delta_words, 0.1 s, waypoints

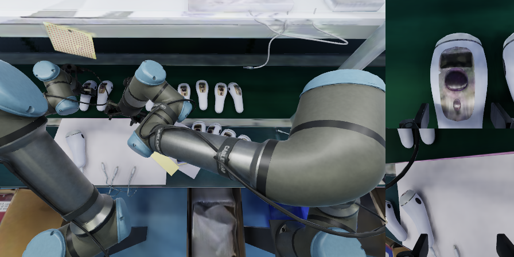R -287 593 358, -57 82 0, 82 57 0, 77. L -572 721 602, -13 90 42, 99 14 0, 73. Camera 757, 1 88 48, 100 -1 0

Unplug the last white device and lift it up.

R right 0 tipaway 0 open 1 L right 8 up 45 near 27 tipaway 0 close 1
